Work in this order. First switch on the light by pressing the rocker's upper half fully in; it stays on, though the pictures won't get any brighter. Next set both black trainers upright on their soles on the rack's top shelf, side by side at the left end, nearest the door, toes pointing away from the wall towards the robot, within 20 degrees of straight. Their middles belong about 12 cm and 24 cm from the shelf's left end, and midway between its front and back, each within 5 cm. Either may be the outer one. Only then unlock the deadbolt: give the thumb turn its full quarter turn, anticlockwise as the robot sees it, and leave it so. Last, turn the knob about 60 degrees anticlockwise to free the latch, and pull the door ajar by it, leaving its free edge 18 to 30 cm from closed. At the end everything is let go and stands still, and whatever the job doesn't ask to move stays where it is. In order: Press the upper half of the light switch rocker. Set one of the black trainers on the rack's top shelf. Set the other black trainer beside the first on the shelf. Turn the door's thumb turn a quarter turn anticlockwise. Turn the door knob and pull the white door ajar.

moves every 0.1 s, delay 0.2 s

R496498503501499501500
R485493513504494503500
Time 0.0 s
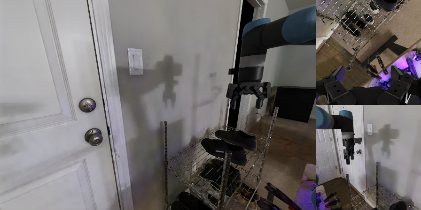C515 R589539364501600499599498487085

R468485526509488507500
R448476538513481510500
R430468544517476513500
R413460546520471514500
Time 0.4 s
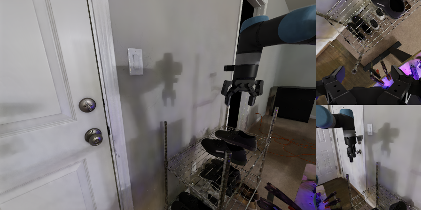C515 R579534372494599508600506499085

R400452542523467516500
R389446534525464517500
R383442522526462518500
R382440508527462518500
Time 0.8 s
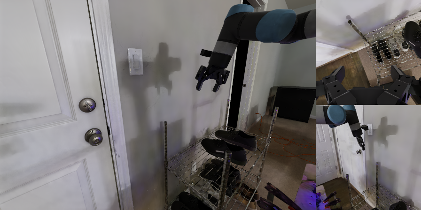C515 R546517388468591528589519541085

R387442494527464517500
R395445483525467516500
R408452476523470514500
R425460473519475512500
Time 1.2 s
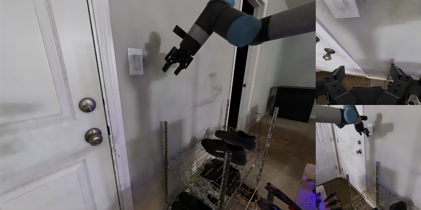C515 R505496389436569534557513581085

R445471475515481509500
R466483482509489505500
R485494492504495502500
R496501497
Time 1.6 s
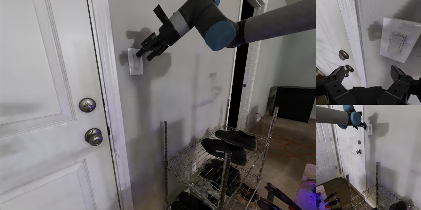C515 R483483381420553528534501594085

R499502500
R499503500
R499502500
R500503500
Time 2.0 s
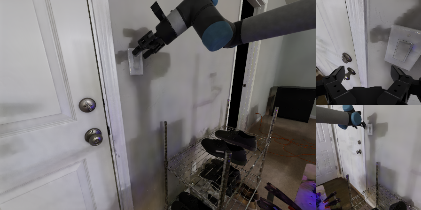C515 R482483380420553528533500594085

R500503500
R500502500
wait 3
R497499504
R495498509
R493498512
R493498513
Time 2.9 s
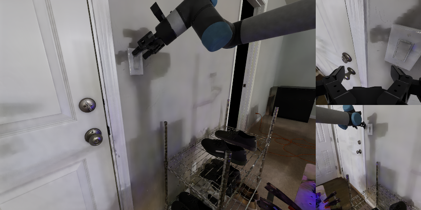C515 R481483381420553528533500595085

R492498513
R492497513
R492498513
R493498513
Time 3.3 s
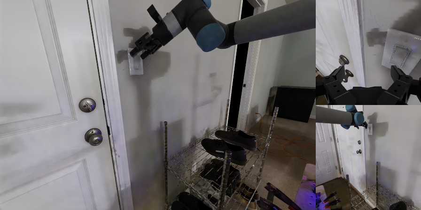C515 R478482385420553527532500595085

R492499513
R492498513
R492499511
R493499510
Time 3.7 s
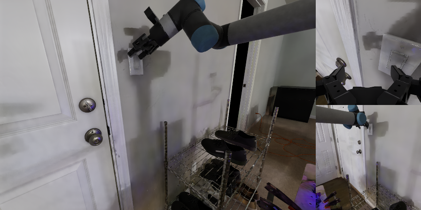C515 R475482390420553527532500595085

R495499508
R496499507
R497499505
R498499505
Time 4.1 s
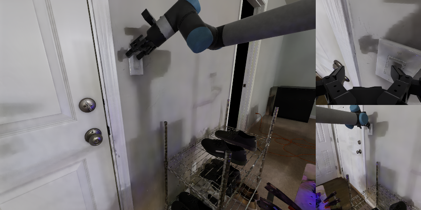C515 R473482392420553527532500595085

R498499504
R498499504
R502495500
R506492495
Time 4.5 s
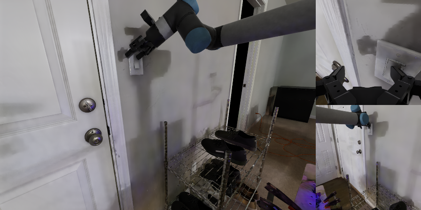C515 R472482393420553527532500595085

R510489491
R510488490
R510488490
R510488490
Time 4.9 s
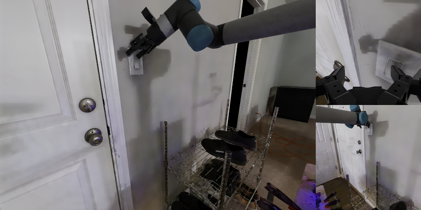C515 R474480391420553527532500595085

R508492493
R505495496
R502498499
R502497500
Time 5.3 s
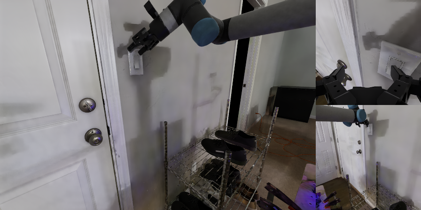C515 R476478388420553527532500595085

R502497500
R501498500
hold
hold
hold
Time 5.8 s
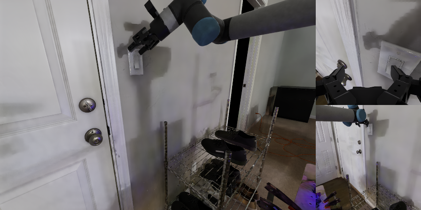C515 R476477388420553527533500595085

R517505506500503497500
R559520519498509490500
R611540527496514482500
R643557522493517477500
R597540510495511485500
R583538499495509487500
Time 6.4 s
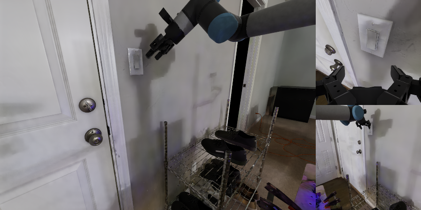C515 R508489395435568535545497589085

R556528496496506491500
R548524496496505492500
R512506499
hold
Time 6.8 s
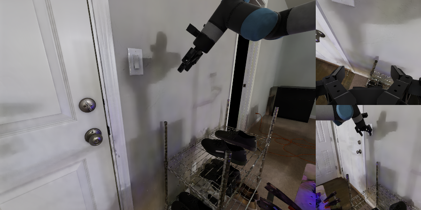C515 R531500394448577536553496585085

hold
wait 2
R506514513499501498500
R526550544495505493500
R560601581490509486500
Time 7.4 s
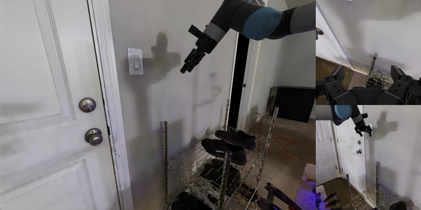C515 R533501395449578536553496585085

R551583564491508489500
R575608568488509486500
R605636564483510484500
R596624556484509486500
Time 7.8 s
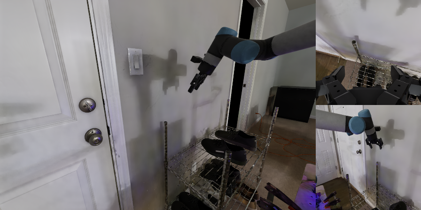C515 R551529417463587532560497580085

R605624531482508488500
R614630509479508490500
R602615505481506491500
R586595486482505495500
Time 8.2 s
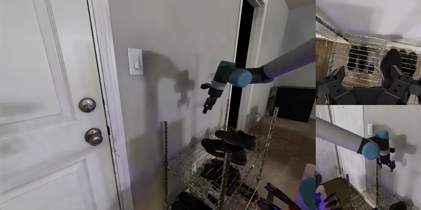C515 R593580433483598511570504572085

R570578478485504497500
R570580474484504497500
R531536486493501499500
R507510496
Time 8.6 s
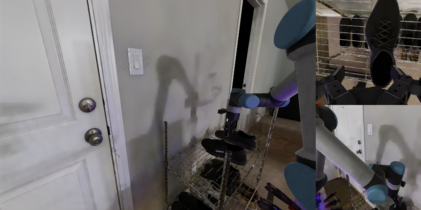C515 R622612426488599491574515566085

hold
hold
hold
hold
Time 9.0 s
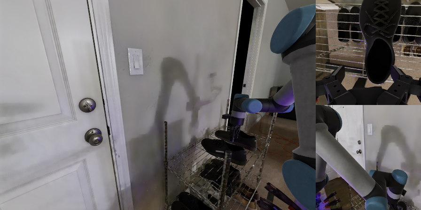C515 R623614425488599490574516566085

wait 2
R500505497500501500460
R499509494500501500460
R499513493500501500460
R498514494500501500473
R498515496500501500489
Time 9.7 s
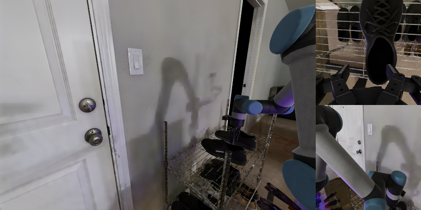C515 R623616424488599490574516565061

R498516496
R498516497500501500500
R497516497
R497516498500502500500
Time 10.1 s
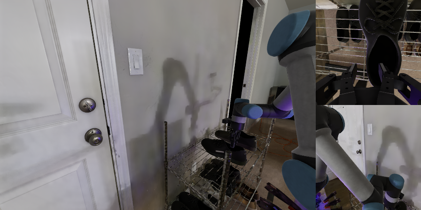C515 R623622422488599490575515564041

R497516498
R497516498
R496516498
R496516498
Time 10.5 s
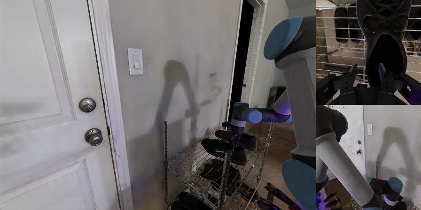C515 R622628422488599490576515563041

R496516498
R497515498
R497514499
R497510499
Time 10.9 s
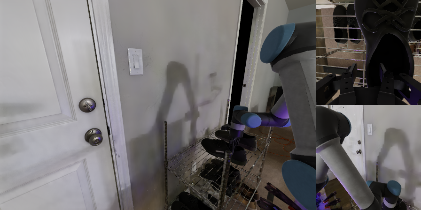C515 R621634421488599490576515563041

R497509499
R497508499
R498506500500500500460
R498502500500500500460
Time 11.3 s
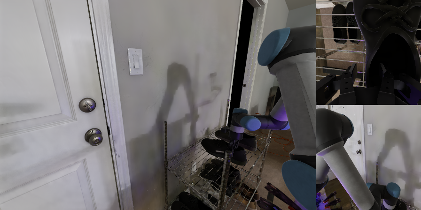C515 R621638421488599490576515563041

R498500500500500500460
R498499500500500500475
R498499500500500500491
R499500500500500500492
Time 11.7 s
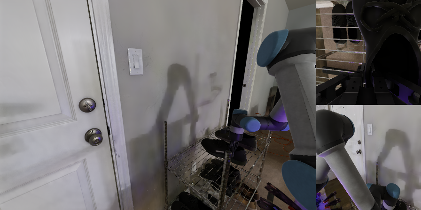C515 R621638421488599490576515563009

R499500500500500500492
R499500500500500500492
R500499500
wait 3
R500494500
R500488500
R500483500
R500482501
